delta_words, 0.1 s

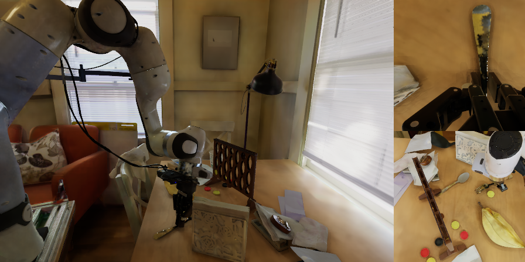R -55 479 610, -16 93 -34, -55 20 81, 18. Camera 496, 0 23 97, 100 -1 0

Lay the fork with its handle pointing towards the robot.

R near 3 tipnear 1 cw 1 tipright 1 open 10
